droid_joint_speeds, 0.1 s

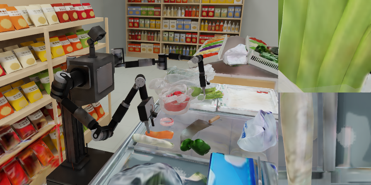R joints 156 -77 -104 -89 29 137 18, 603 -312 158, 22 0 -98, 3 -100 0, 81. L joints -4 61 0 -52 -85 84 -31, 796 488 123, 19 3 -98, 15 -99 0, 57. Torso joints 492. Base. Camera 1030 -1632 877, -33 88 -34, 94 35 0

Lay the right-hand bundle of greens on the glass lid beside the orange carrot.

[0.00, 0.00, 0.00, 0.00, 0.00, 0.00, 0.00, 0.01, -0.33, 0.10, -0.04, 0.21, -0.10, 0.33, 0.12, 0.39, 0.000, 0.000, 0.000, 0.00]
